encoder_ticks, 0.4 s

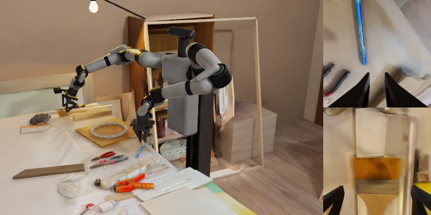R joints -10 88 -13 -85 73 43 -11, 439 -609 47, 41 -16 -90, -16 -98 10, 84. L joints -63 66 -79 -133 -25 12 -71, 356 115 82, 0 0 -100, -66 75 0, 19. Torso joints 704. Base. Camera 1193 1409 805, -55 -76 -34, -81 59 0
1930,3053,1896,1082,2883,2536,1920,84,1332,2799,1144,533,1764,2185,1242,19,704,0,0,2048

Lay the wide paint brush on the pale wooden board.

1930,3024,1907,1097,2855,2547,1912,85,1309,2915,1178,629,1796,1986,1282,20,704,0,0,2048
